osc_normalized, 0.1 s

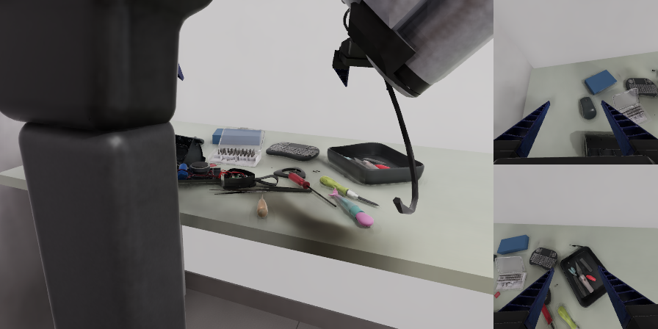R 428 -314 206, 76 14 -64, 14 -99 -4, 86. L 436 215 201, 80 -13 -59, -16 -99 0, 103. Camera -441 -407 300, 87 38 -32, 40 -92 0

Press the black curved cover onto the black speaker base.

[-0.026, 0.063, -0.007, 0.029, 0.041, -0.091, -0.63, 0.000, 0.000, 0.000, 0.000, 0.000, 0.000, -1.00]
